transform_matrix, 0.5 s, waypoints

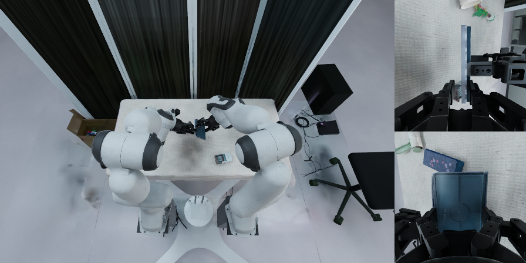R 445 -10 156, -4 62 -78, 4 -78 -62, 69. L 413 45 176, 4 -76 -65, 4 -64 76, 22. Camera -175 30 1255, 48 -1 -88, 2 -100 2
right matrix: 0.998 0.042 -0.041 0.445 0.058 -0.781 0.622 -0.010 -0.006 -0.623 -0.782 0.156; gripper: 0.069
left matrix: 0.998 0.037 0.045 0.413 0.058 -0.644 -0.763 0.045 0.001 0.764 -0.645 0.176; gripper: 0.022

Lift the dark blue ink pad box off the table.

right matrix: 0.998 0.047 -0.037 0.445 0.059 -0.782 0.620 -0.010 0.000 -0.621 -0.784 0.155; gripper: 0.029
left matrix: 0.998 0.028 0.048 0.413 0.055 -0.489 -0.870 0.052 -0.001 0.872 -0.490 0.155
